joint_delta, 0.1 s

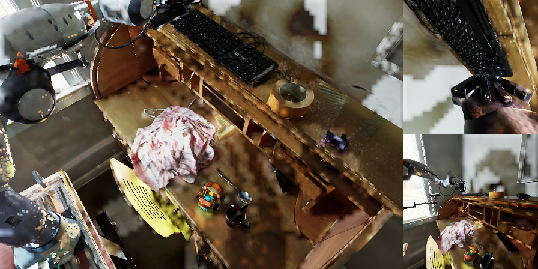R joints 27 26 -9 -76 -7 147 -31, 809 281 464, 69 12 -71, -62 61 -50, 0. Camera 293 -465 978, 35 44 -83, 79 -62 0

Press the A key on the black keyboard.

R500498500488499509500499
